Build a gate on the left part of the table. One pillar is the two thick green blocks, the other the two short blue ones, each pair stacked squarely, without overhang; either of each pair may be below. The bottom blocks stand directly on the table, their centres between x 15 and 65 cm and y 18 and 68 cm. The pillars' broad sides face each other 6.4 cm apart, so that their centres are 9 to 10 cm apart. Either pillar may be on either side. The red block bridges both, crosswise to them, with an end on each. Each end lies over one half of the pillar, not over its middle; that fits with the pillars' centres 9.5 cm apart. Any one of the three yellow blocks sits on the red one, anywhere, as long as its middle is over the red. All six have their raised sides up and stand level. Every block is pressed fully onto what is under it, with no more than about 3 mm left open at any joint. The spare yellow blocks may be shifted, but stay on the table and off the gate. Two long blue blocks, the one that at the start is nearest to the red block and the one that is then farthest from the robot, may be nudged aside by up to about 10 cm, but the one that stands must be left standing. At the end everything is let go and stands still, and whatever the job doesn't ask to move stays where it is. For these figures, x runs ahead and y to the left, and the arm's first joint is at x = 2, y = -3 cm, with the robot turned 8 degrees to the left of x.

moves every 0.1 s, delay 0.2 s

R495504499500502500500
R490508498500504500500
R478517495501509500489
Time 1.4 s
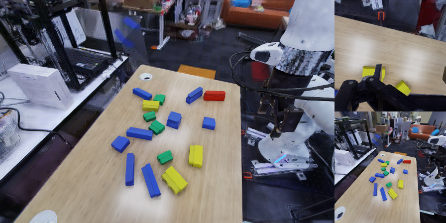C547 R577587322511599487492488401087e687523354

R468525493501513500489
R471523493501512499489
R468526492501513498500
R465526491500515499500
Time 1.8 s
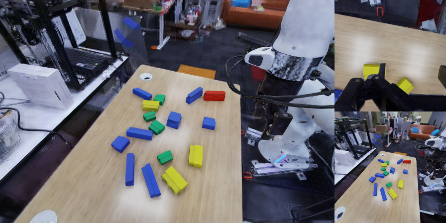C547 R571592321509599488484490402076e683521353

R461528489500516499500
R460530488500517499500
R459531488501517499500
R458530488501517499500
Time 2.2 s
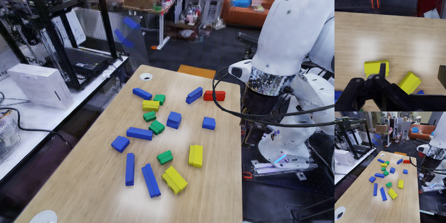C547 R562601320507599490472492404076e674516349

R457530489501517499500
R456530490501517500500
R456530491501516500500
R457531493502515500500
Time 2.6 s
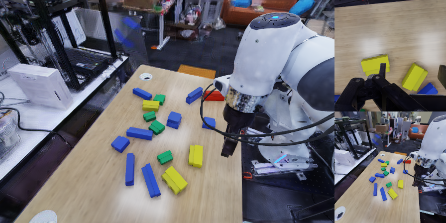C547 R551611318506599491457494410076e661512347

R457532495503515500500
R457532496503514500500
R457534496504514501500
R457534497504513501500
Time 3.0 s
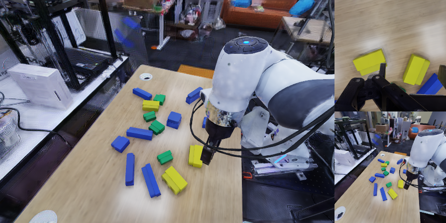C547 R541621316504600492444496417076e647510346

R457535497504513501500
R458536496503513501500
R459537496502512502500
R463534496502511502500
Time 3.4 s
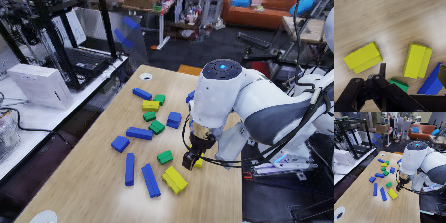C547 R531632316502600497434498425077e632511347

R469533496501509501500
R475530496501507501500
R479526497501505501500
R483519498501504501500
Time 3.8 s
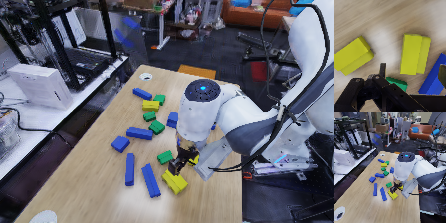C547 R523642316501600498428499431077e618513350

R486515498500503501500
R488512499
R490511500
R491511501
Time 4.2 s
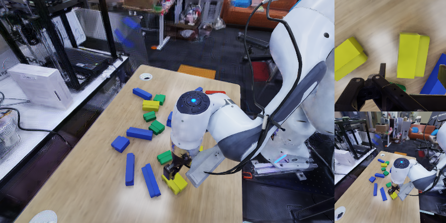C547 R521648315501600499426500432077e611515351

R492510500
R492510500
R493510499
R493508499
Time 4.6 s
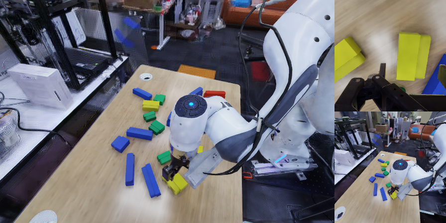C547 R521651315501600498426500432077e609516352

R493506499
R494503499
R493501499
R493500499
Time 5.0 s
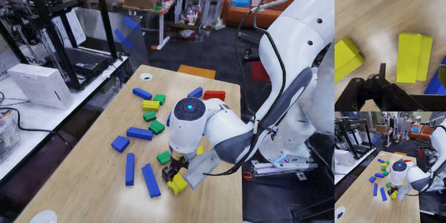C547 R520653315501600498426500433077e607517352

R493500499
R495500499
R496501499
R498501499
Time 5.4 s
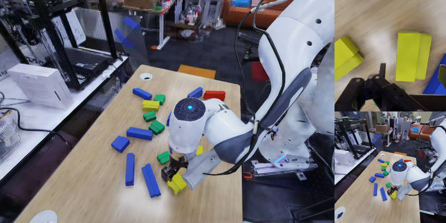C547 R519653315500600499426499433077e607517352

hold
hold
hold
hold
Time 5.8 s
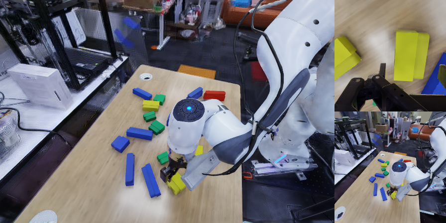C547 R519653315500600499425499433077e606518352

hold
R500503500
R500507500
R499516499500501500500
R499524498
R499529498
R499531497
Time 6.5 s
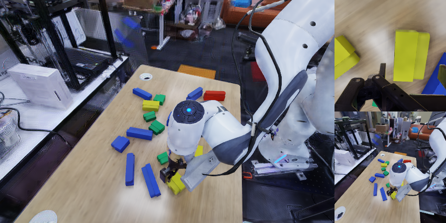C547 R518656315499600499425499434077e604519352

R499528498
R499523498
R499519499
R499516499
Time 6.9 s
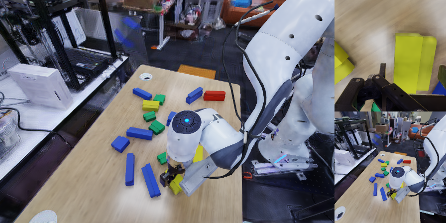C547 R518664314500600499425499434077e599522353

R499512499
R499509499
R499504499
hold
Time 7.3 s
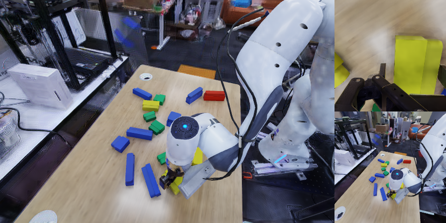C547 R518669314500600499425499434077e595524353

hold
hold
R500499501500501500460
R500500501500501500460
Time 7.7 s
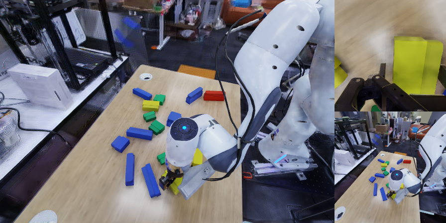C547 R518670314500600499425499434077e594525353

R500500501500501500460
R500500500500500500460
R501500501500500500460
R501500500500500500460
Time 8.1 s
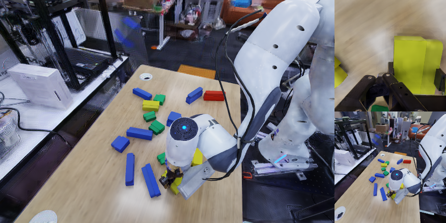C547 R518670314500600499424499434056e594525353

R501500500500500500460
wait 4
R501495500
R501490500
R501478500
R501466500
R503451505500499500490
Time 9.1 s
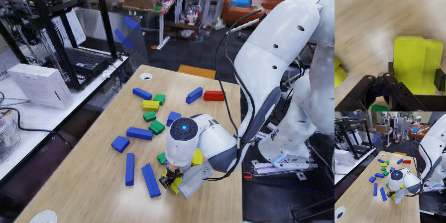C547 R518670314499600499424499434056e596524353

R506441510
R510439524501495499490
R515443536501492499490
R519455546500490498490
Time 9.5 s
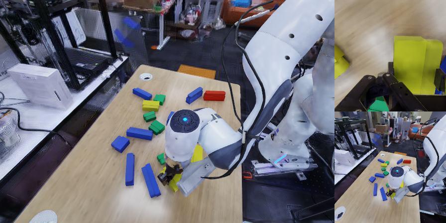C547 R516658315498600499425498434056e602520353

R523466550500489498490
R524474550500489498490
R522482535500492498490
R522485534500492498490
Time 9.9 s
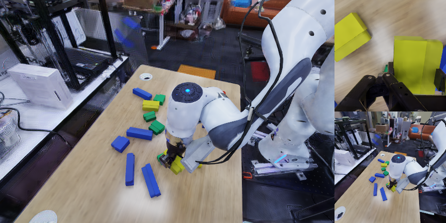C547 R517647328498600499432498427056e612515353

R522487536499491498490
R523486543499489499490
R520487535499492499490
R522489536499492499490
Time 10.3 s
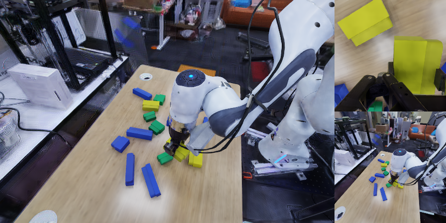C547 R520645339499600500438499421056e618513353

R524492536499491499490
R526495540499489499490
R523495531499492499490
R524498531498491500490
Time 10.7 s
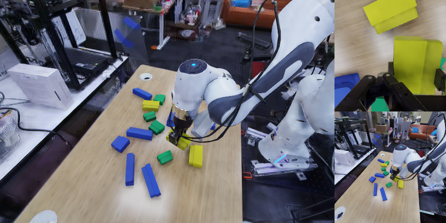C547 R523644350500600500445500416056e621512354

R525502531498490501490
R527505536498489501490
R523503528498492501490
R523506528498492501490
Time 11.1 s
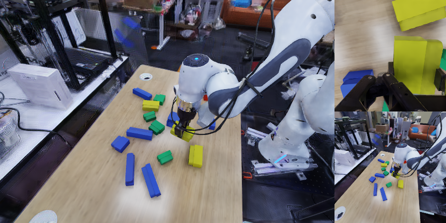C547 R528646361501600500453501412056e624511355

R524509527498491502490
R525512529498490502490
R526520529499491502490
R525524526499492501490
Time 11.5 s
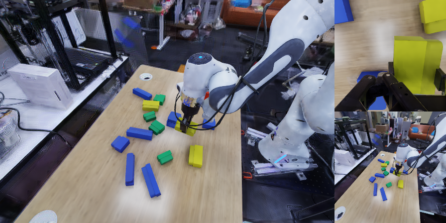C547 R533650370501600500461500408056e624511357

R519520518499494501490
R513524511499495500490
R507525507499496500490
R504526505499496500490
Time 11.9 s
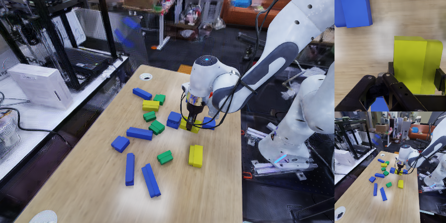C547 R539656376500600500466500406056e623512359

R503521505499497500490
R503518505
R502515505
R502513505
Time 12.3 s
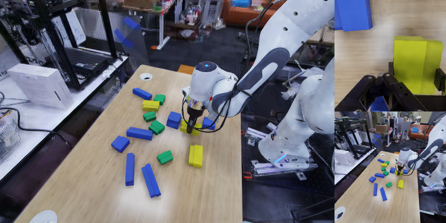C547 R540663376500600499467499406056e618513361

R502512505
R502512504
R501512504
R501512504
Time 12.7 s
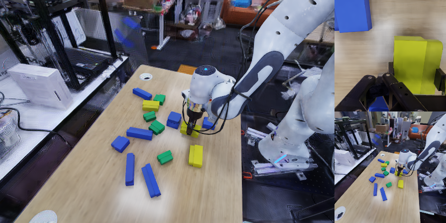C547 R540666376500600499468499405056e615514362

R501510504
R501507504
R500504503
R500502503
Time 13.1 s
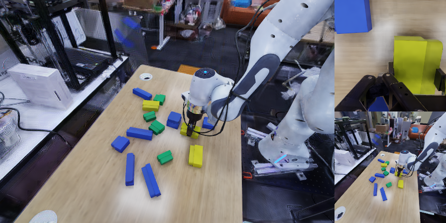C547 R540669377500600499469499405056e613515363

R500501503
R500500503
R500501502
hold
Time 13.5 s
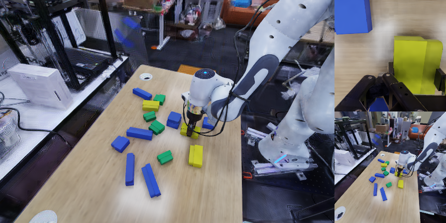C547 R540669377500600499468499405056e613515364

hold
hold
hold
hold
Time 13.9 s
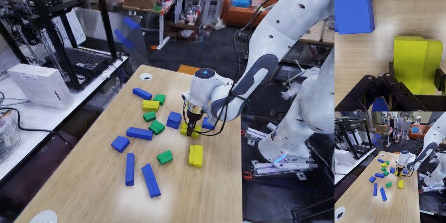C547 R540669378500600499468499405056e612515364

hold
hold
hold
hold
R499499501500500500521
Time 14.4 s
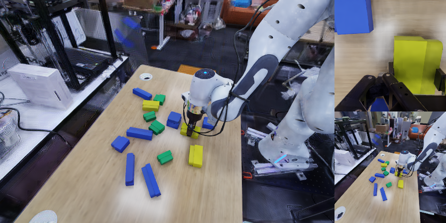C547 R540669377500600499469499405056e612515364

R499499500500500500521
R500499500500500500521
R500500500500500500517
R501500500500500500505
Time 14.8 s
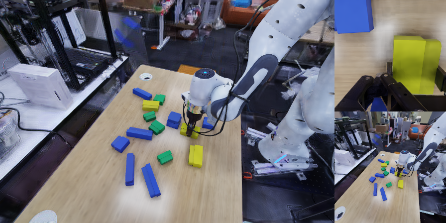C547 R540669377500600499468499405072e612515364

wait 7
R501497500
R501495500
R501488500
R501480500
R501467500
R502455499
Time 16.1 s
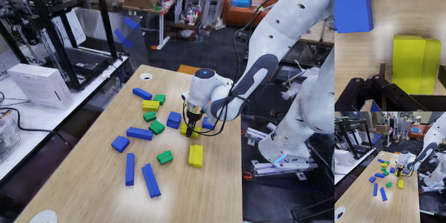C547 R540669378500600499468499405077e613515364

R500446499500497499500
R499441498500495498500
R493447496501490496500
R487455494500486495500
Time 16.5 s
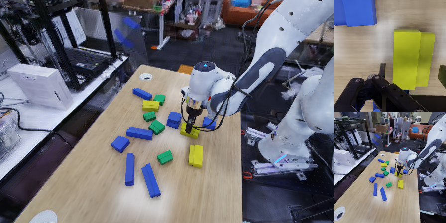C547 R538658379501600500469500405077e620513360

R478468492501480492500
R472479492501476490500
R467486493502474488500
R463493492502473487500
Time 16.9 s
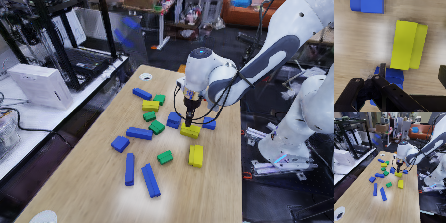C547 R534647378506600503484504401077e623512358

R460497492502473486500
R459499491502473486500
R458500491502473485500
R458500491503473485500
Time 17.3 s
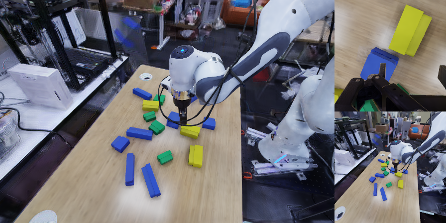C547 R524644376515598511510509401077e615514360

R457500490503474484500
R457500490504474484500
R456501490504474483500
R455502490504474483500
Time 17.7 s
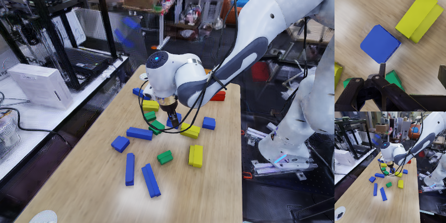C547 R514644374524595520536511407077e602520362

R454503490504475482500
R454504491505476482500
R455506492505477482500
R457508493505479482500
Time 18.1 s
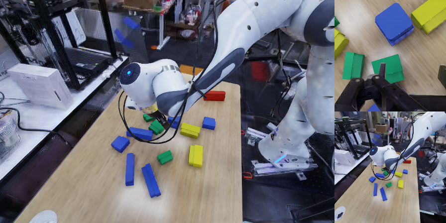C547 R502645372531589533559508420077e589530362

R468507494503485486500
R476511498502488488500
R483513502502490490500
R489509504502492492500
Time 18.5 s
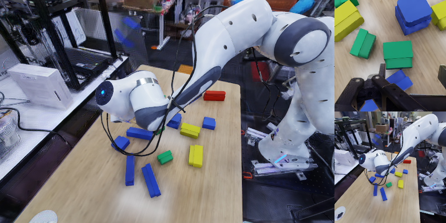C547 R492648370536583542573503431077e577541360

R495508504502494494500
R499506503502496495500
R502504503501496496500
R502503502501496496500
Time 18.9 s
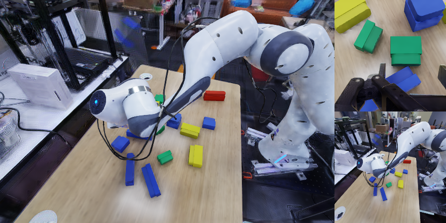C547 R490652372537581544576501435077e573547359

R502503501501496497500
R502504501501497497500
R503505501501497498500
R502505502501497498500
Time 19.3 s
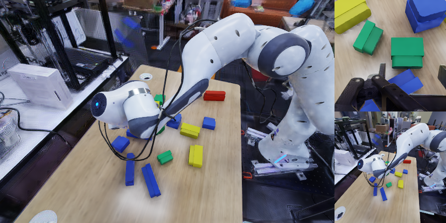C547 R491654373539581545576500435077e573548360

R502503501500497498500
R501501499500497499500
R501500498500497499500
R500499498500496499500
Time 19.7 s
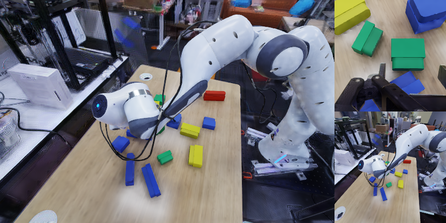C547 R491656374539580545576500435077e572549360

R501499498500497499500
R501499498500497499500
R502499498
R502498499
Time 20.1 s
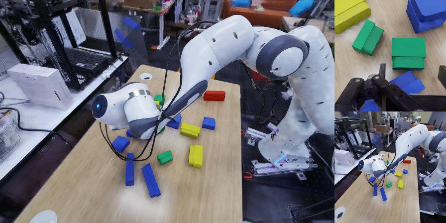C547 R491656374539580546577499436077e572549359

R502498500
R501497501
R501497501
R501497501
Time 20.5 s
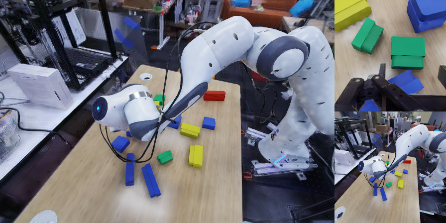C547 R491656373539580546578499437077e572549359

R501497500
R501498499
hold
hold
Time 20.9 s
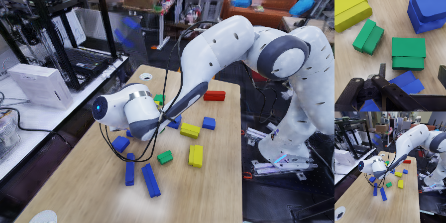C547 R491656374538580547578499437077e572549359

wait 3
R502504501
R503506503
R507513508
R510519513
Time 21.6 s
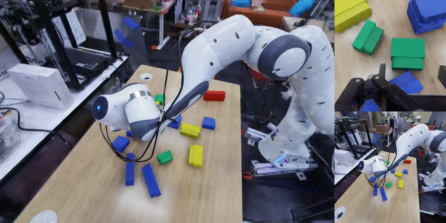C547 R492656374538580547578499437077e573548359

R512522516
R512522516
R509515512
R507512510
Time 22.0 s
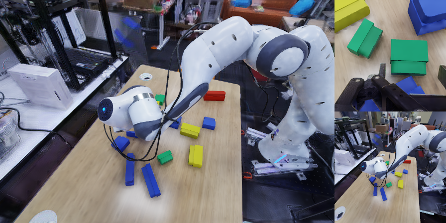C547 R494661376539580546578498437077e573548360

R505509508
R503508507
R503507508
R503507508
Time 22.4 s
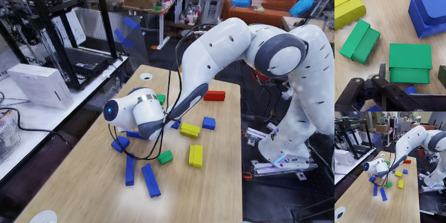C547 R497666379539580545578497437077e573548361

R503508508
R502506507
R501505506
R500504506502502501500
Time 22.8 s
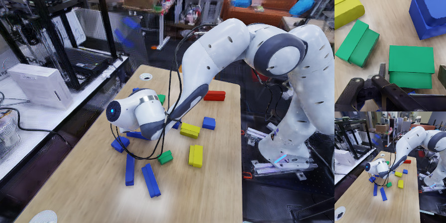C547 R498668380539580545578497438077e573548362

R500503505502502501500
R499503504502502501500
R499503503
R498503503
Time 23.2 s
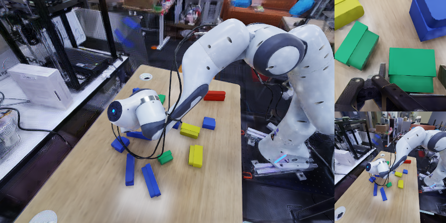C547 R498668381539580545578497437077e573548362

R498502503
R498502503
R498502502
R499503501
R499503500
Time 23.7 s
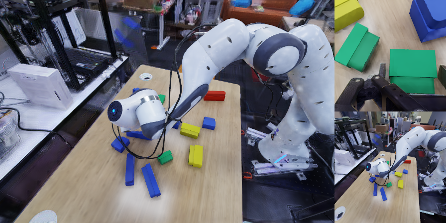C547 R498668382539580546577498436077e573548362

R499503499
R499503499
R499502499
R498501499
